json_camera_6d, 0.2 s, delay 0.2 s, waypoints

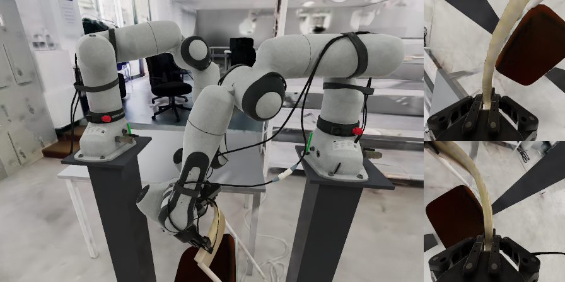R -14 413 874, 59 70 40, 68 -17 -71, 17. L 2 300 1112, 36 70 61, -77 59 -22, 18. Camera 1476, 0 -91 -42
{"right": {"position": [-0.014, 0.413, 0.874], "rotation": [0.425, -0.698, 0.576, 0.683, -0.170, -0.711], "gripper": 0.017}, "left": {"position": [0.002, 0.300, 1.112], "rotation": [0.521, 0.395, -0.757, -0.775, 0.591, -0.225], "gripper": 0.018}}

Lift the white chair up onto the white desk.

{"right": {"position": [-0.012, 0.412, 0.877], "rotation": [0.424, -0.702, 0.572, 0.682, -0.168, -0.712], "gripper": 0.000}, "left": {"position": [0.005, 0.297, 1.113], "rotation": [0.523, 0.397, -0.754, -0.771, 0.597, -0.221], "gripper": 0.000}}
